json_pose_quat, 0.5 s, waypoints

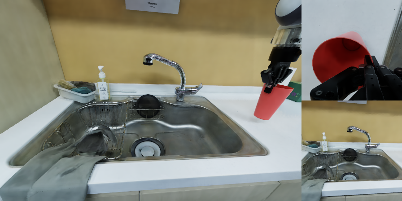R 607 -188 170, -2 -9 -100, -13 99 -9, 4. Camera 220 361 313, 89 -12 -44, -11 -99 5
{"arm": {"position": [0.607, -0.188, 0.170], "rotation": [0.013, 0.067, -0.997, 0.044], "gripper": 0.004}}

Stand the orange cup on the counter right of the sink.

{"arm": {"position": [0.601, -0.203, 0.147], "rotation": [0.005, 0.074, -0.996, 0.050], "gripper": 0.000}}
